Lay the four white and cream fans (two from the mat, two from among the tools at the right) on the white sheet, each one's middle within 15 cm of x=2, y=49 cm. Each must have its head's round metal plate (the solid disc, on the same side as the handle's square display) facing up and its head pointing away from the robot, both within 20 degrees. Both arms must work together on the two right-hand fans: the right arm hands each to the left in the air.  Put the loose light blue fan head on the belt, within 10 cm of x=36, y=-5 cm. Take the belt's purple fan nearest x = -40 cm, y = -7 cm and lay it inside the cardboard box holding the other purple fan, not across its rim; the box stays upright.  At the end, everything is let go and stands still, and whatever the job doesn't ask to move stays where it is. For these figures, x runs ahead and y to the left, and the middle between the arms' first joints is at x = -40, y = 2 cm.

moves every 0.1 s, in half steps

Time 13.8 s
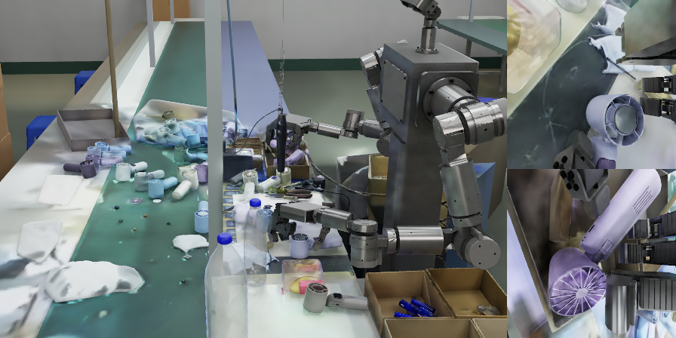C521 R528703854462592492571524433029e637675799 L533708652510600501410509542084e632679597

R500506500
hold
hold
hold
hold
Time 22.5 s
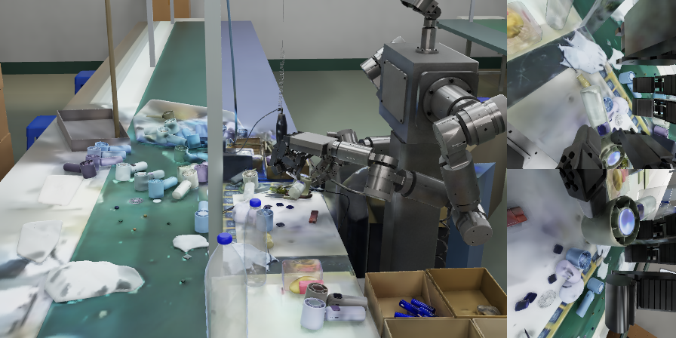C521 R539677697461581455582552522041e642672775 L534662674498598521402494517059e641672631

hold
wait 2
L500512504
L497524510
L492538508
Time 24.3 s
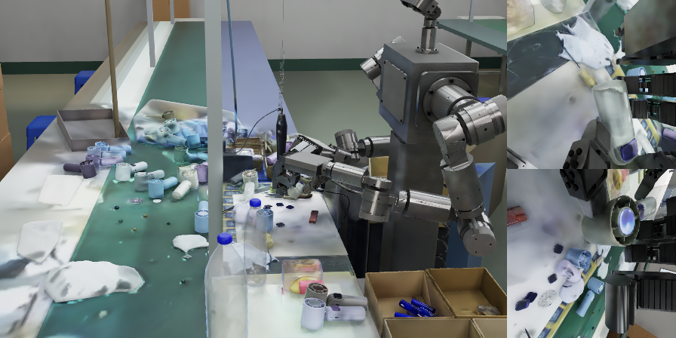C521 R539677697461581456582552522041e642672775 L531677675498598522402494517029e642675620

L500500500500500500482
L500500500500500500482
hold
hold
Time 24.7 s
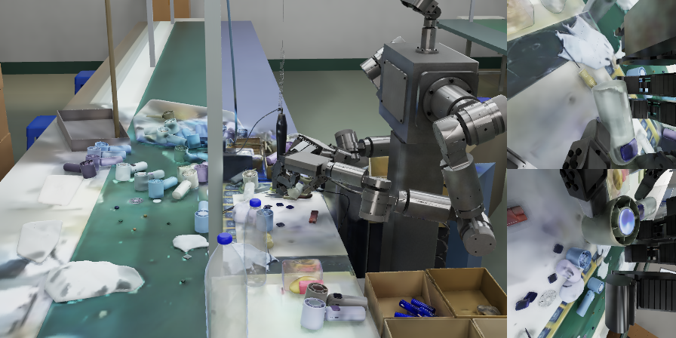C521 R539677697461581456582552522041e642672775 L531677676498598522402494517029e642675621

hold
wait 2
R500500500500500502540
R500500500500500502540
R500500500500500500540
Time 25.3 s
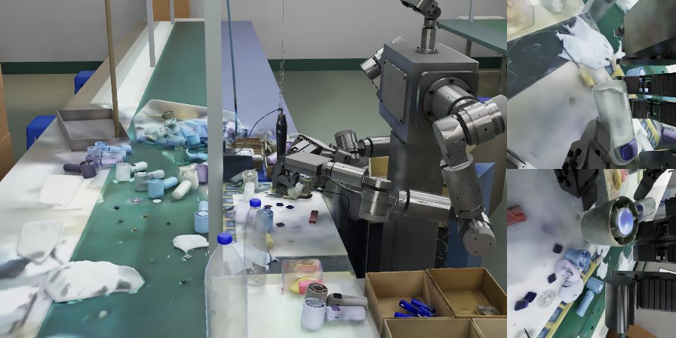C521 R539677697460580455582553522065e642672775 L531677676498598522402494517029e642675621

R500500500500500500508
R500500500500500500505
hold
hold
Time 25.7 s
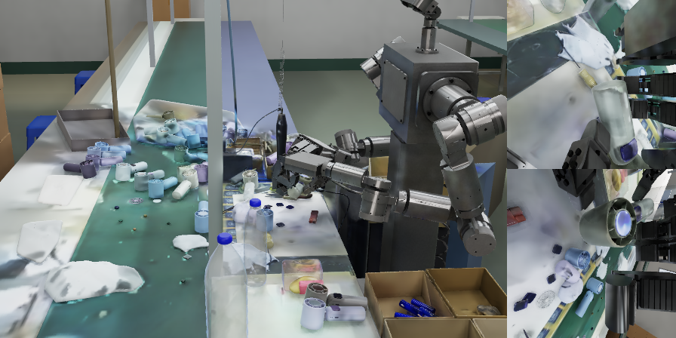C521 R539677697461580455582553522070e643672775 L531677676498598522402494517029e642675620

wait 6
R508476506 L496514498
R515454511 L490528493
R542468530502504504500 L496536458500482496490
R566488548504508508500 L504538422502466494490
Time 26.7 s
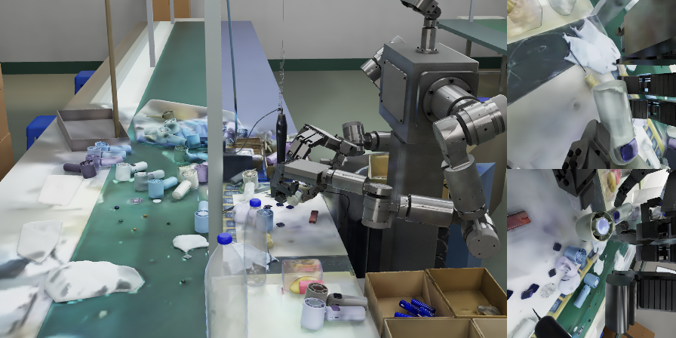C521 R545670702457579456581555521070e649671779 L530683669497598522400495509029e646675618

R575528556502510504500 L517522401502458492490
R571556568500510500500e581452514 L526506391503452490490e585460551
R556552585492510496500e559462523 L530504385501450490490e579454550
R543548600489510489500 L532504386502452492490
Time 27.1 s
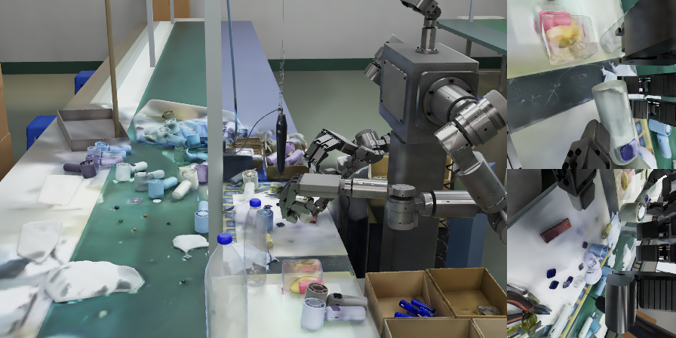C521 R558679719455579458583555513071e665663784 L535684646495598522404501473029e661668623

R522532611487508485496 L530504385498458496490
R506518616485506483500 L530504381498460496490e542476496
R488512618487506481500 L528504381500460498490
R472506617491504480500 L526508379498460500490
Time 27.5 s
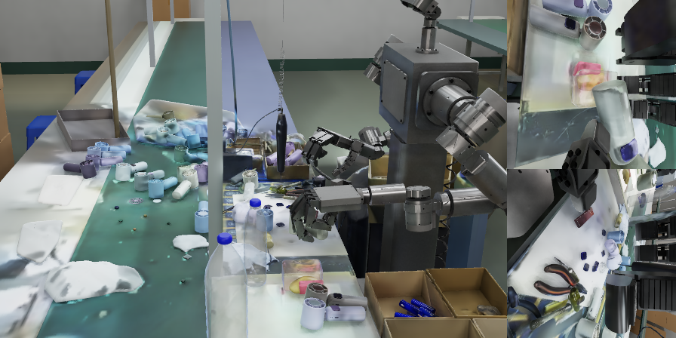C521 R559683743464580451590543504066e668661794 L541685620490598519417502445029e670664623

R448504605499502478495 L518506381498460502490e514502471
R429506594509502478495 L514504381500460502490e499508480
R416508570519500483500 L504506382508458504490
R411510545525498485500 L494506382506454504490
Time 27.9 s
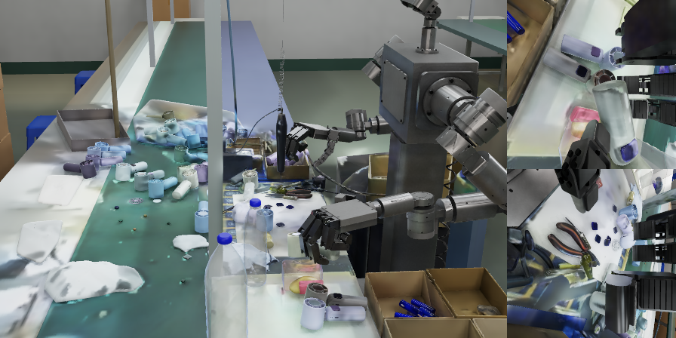C521 R543685761477588458596528506060e657666816 L543686594483597515438502422029e667665622

R414510530525498487495 L480504385508450502490e417512594
R419510520526498491495 L470502390510448501490e380508610
R423510508528496493500 L461502400512448501490
R423512508530498494500 L453502407516446503490
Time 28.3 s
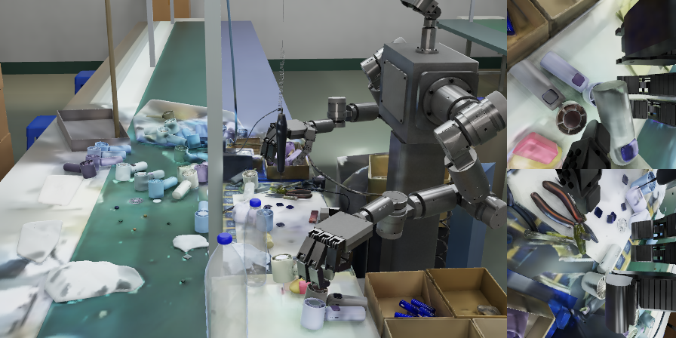C521 R526686764484595474598519511055e628663845 L536687570477596514473508404029e642667640

R418512506530500494500 L448504415516448501490
R418514502532496494500 L442502421514450501490
R416512500530496494500 L449510433514458501490
R416510496528498495500 L457516446512464501490
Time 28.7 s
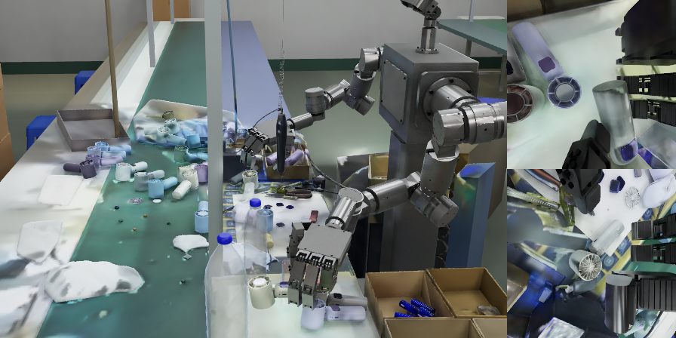C521 R508691765490599497598510516055e592648856 L526690555472595516507519402029e612665643

R426524500526500495500 L474522471506480500490e450506465
R434532503520500495500 L495526490e495516472
R462530502510500499500 L498514498
R488522501
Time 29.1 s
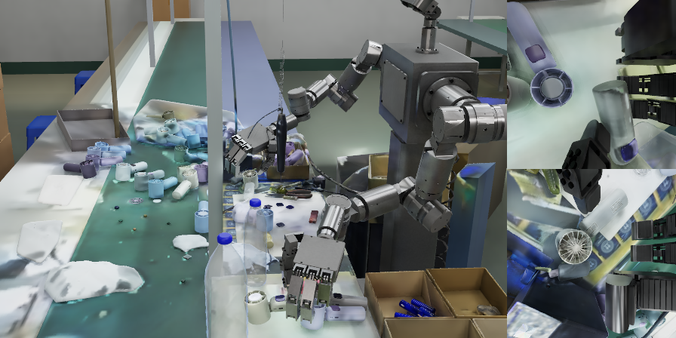C521 R497697765492599509598506517055e578643852 L524695552472595516513520403029e607666638

R500516502
R502506500
hold
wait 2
R492512498494506498505 L502512500504498502490
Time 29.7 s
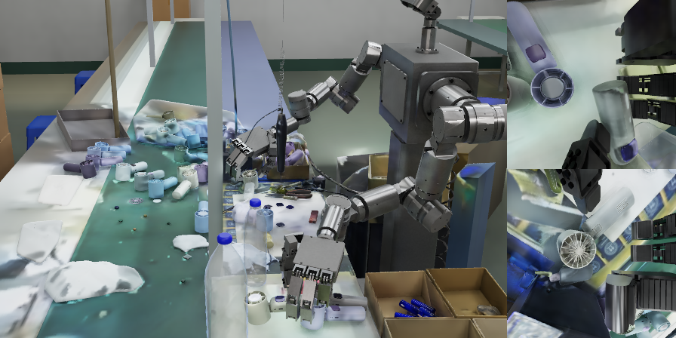C521 R497699765493599509599506516056e580646851 L524695552471594516513521403029e608667638

R486524497486514493500 L504524500510498505490
R494536500490508495500 L502538500506500502490
R506552502 L500548500
R504546504 L502546500
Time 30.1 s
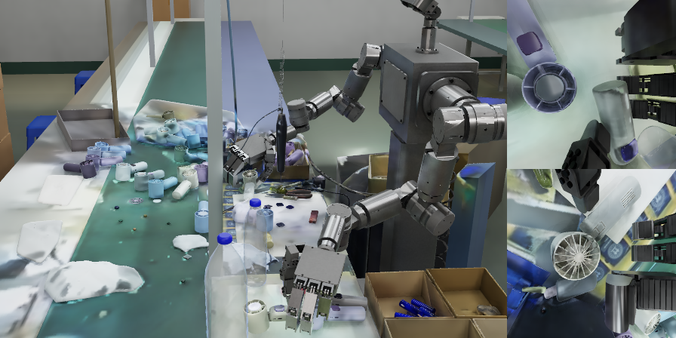C521 R496707766495600504599504511058e584653847 L524703552469593520513525404029e609668636

R504538502 L502540500
R504528502 L502528500
R502518502 L502518500
R500508500 L500510500
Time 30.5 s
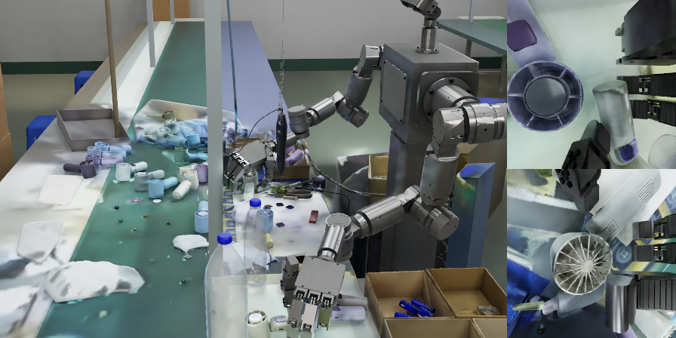C521 R496712766495600504599504512058e588658845 L524708552469593519513524404029e611670633

R500502500 L500508498
L500504500
hold
hold
hold
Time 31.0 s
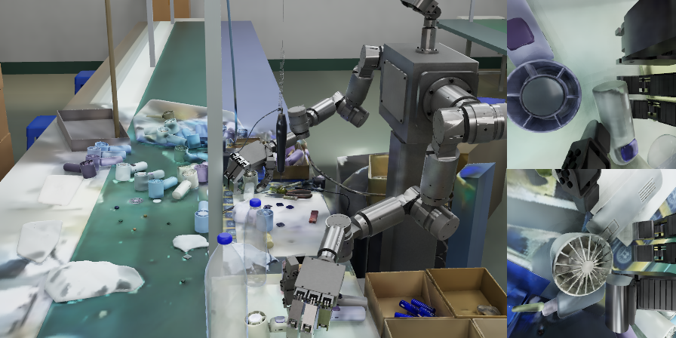C521 R496712766495600504599504512058e588658845 L524708551469593519513524404029e611671633

R504504502502502500460 L500500500500500498531
R506508504504504498460 L500500500500500498532
R502506504504502498483 L500500500502500500529
R500500502502500500483
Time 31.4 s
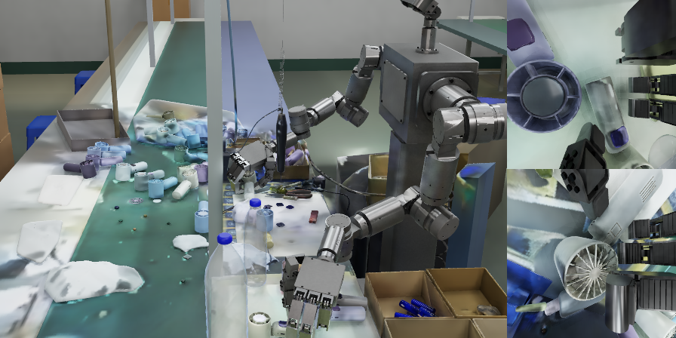C521 R497712766495600505599504510028e587657845 L524708552469593519513524404047e611670633

R502500500500500500483
hold
R500486500 L500486500
R500470500 L500474500
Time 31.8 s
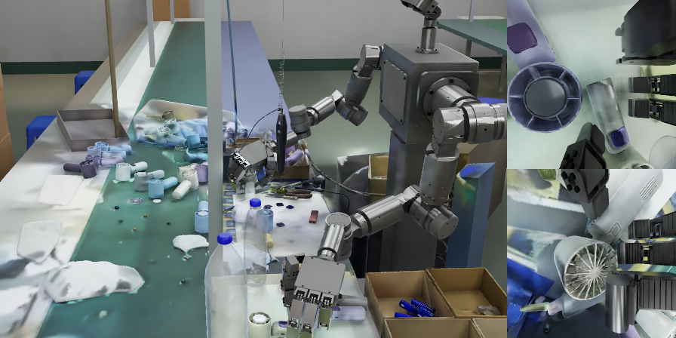C521 R498712767497600506599503510027e586656846 L525707552470593519514524404047e610670634

R500458502 L500464500
R498450502 L500458500
R500454500 L498460500
R500460500 L498464500
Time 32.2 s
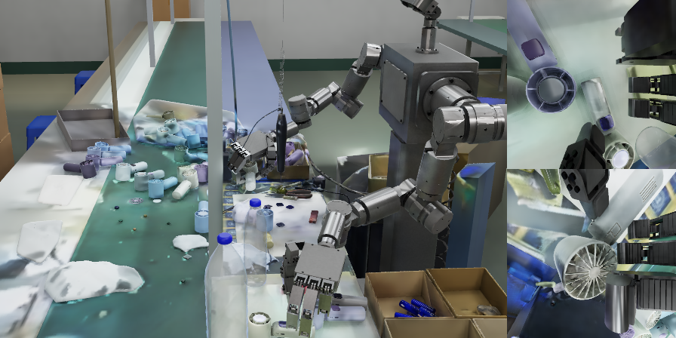C521 R498703767497600506599503510027e583649850 L525699552470594519514524404047e608667637

R500472500 L500474500
R500480500 L500482502
R500490500 L500490502
hold
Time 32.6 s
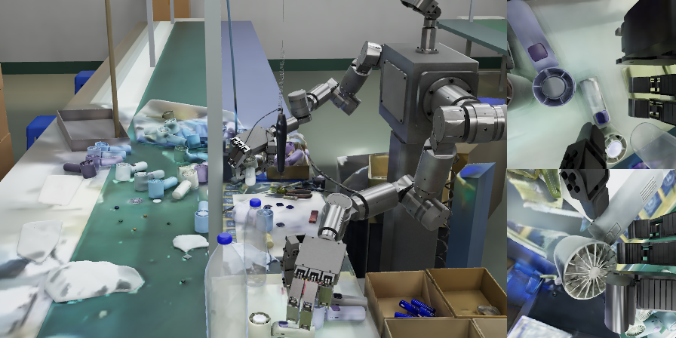C521 R498699767497600506599503510027e581646852 L524695552470593519514524404047e607666640

hold
hold
R506486502500496504490 L503494512500506504500
R514472503502494506490 L507488524500514508500
R540456506503480518490 L515474553501528518500
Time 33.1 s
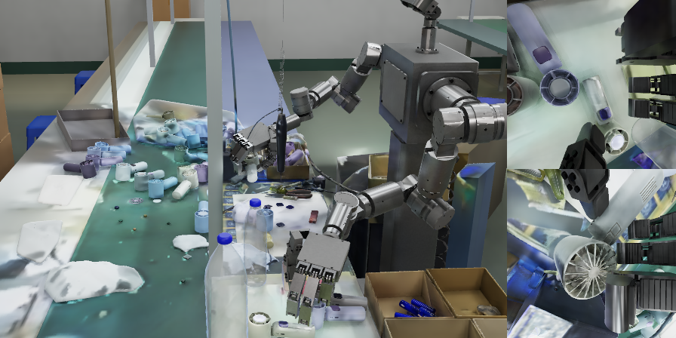C521 R500693767491599506599508515027e584645854 L525692556466591522505525403047e613666642

R562442509503466528490 L524464579503540526500
R569450512504464530490 L529458590503546528500
R569456512504466530490 L533460594505548528500
R566458505502468530490 L533456596503550528500e642508461
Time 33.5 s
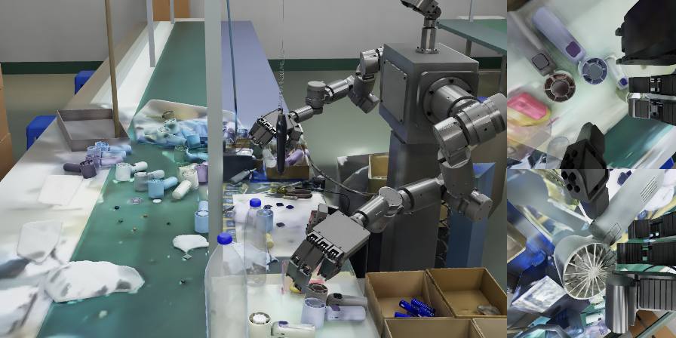C521 R513681769467594503587530540027e603648860 L531682575457582538466524409047e638665646

R556456507502472530490 L529456598503550528500e626500461
R558460501501470528490 L527462590503546526506
R564462497500468530490 L524464585501544524506
R564458493500468534490 L523452591503546528508
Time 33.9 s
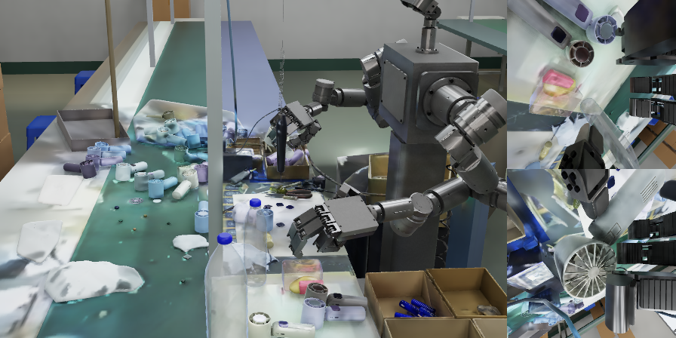C521 R524673769448585496569545557027e621658853 L534674593457573553436516425052e653662645

R567454488500466538490 L523452595503550528506
R571456478502462542490 L523452601502552530508
R572456470502460544490 L523452601500552530507
R566460459504462546490 L521450601503552528508
